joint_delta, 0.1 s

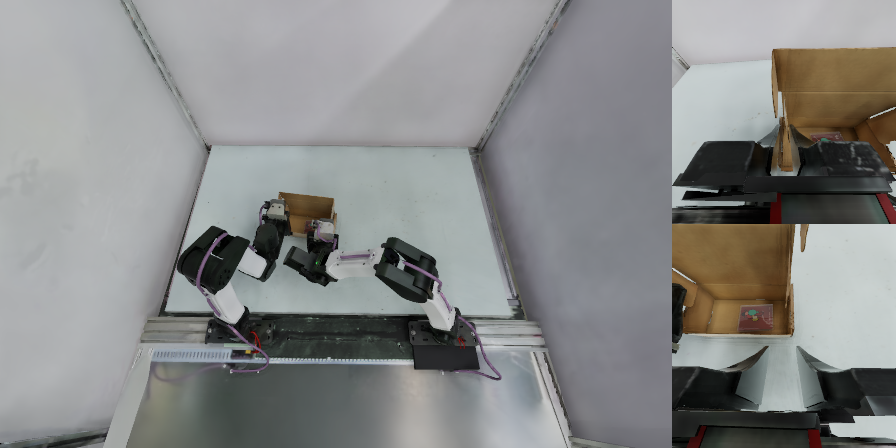R joints 69 120 76 -20 62 60, 282 51 59, 90 -12 -42, -13 -99 2, 44. L joints -24 100 19 73 -17 -2, 379 195 92, 99 -11 -12, -11 -99 0, 15. Camera -179 2 985, 50 2 -87, 1 -100 -1

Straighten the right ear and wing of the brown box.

R500500500500500500499 L491502503498481497488
